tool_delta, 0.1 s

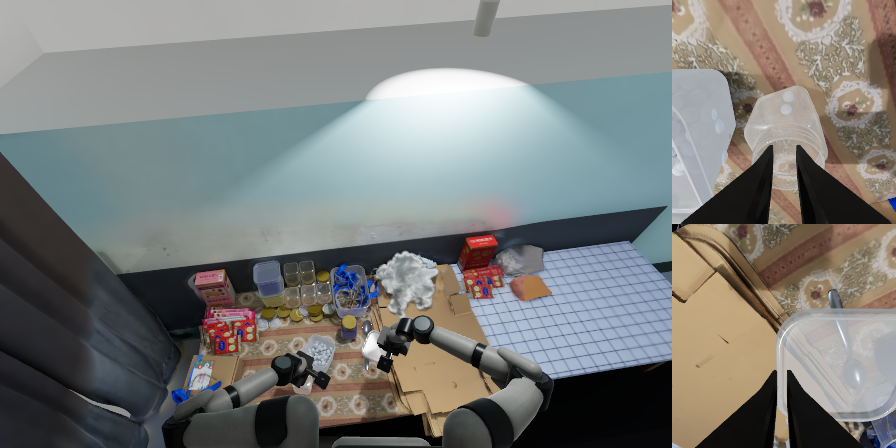R 163 1146 464, 0 100 -2, -89 1 45, 7. L -154 1204 400, 0 100 1, -45 0 -89, 18. Camera 1283, -2 73 68, 100 3 0

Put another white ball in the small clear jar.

R500500500500500500493 L499499468499500500502
